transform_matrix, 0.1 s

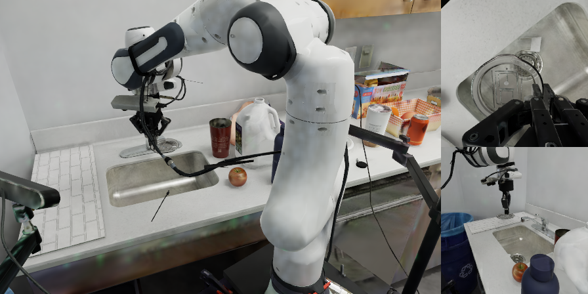R 541 94 181, -1 0 -100, 78 62 0, 9. Camera -328 443 675, 71 -50 -49, -58 -82 -1
matrix: -0.621 0.784 -0.006 0.541 0.784 0.621 0.003 0.094 0.006 -0.003 -1.000 0.181; gripper: 0.009

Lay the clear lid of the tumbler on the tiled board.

matrix: -0.718 0.696 0.002 0.533 0.696 0.718 -0.002 0.157 -0.002 0.000 -1.000 0.164; gripper: 0.000
